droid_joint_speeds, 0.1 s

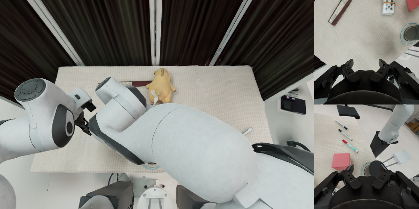R joints 35 22 10 -115 -10 95 108, 321 17 140, -37 -55 -75, -92 30 24, 85. L joints 21 -20 -11 -160 -6 141 11, 360 317 173, 0 0 -100, -65 -76 0, 85. Camera 207 16 848, 36 1 -93, 6 -100 2

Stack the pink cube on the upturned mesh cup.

[-0.10, -0.25, 0.04, -0.32, -0.15, 0.40, -0.62, 0.00, 0.00, 0.00, 0.00, 0.00, 0.00, 0.00, 0.00, 0.00]
